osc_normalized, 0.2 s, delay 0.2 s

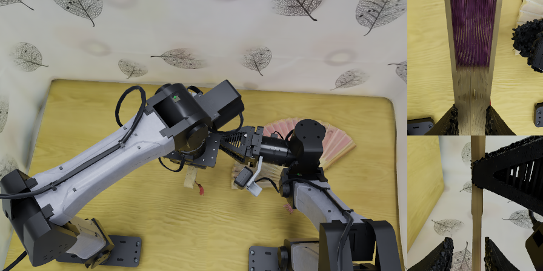R 240 -39 179, 15 99 -6, -2 7 100, 28. L 193 11 189, 4 -5 -100, -15 -99 4, 22. Camera -16 -22 876, 35 2 -93, 7 -100 0

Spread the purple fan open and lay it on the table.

[0.000, 0.022, 0.006, 0.001, 0.001, -0.004, 0.40, 0.000, 0.000, 0.000, 0.000, 0.000, 0.000, 1.00]
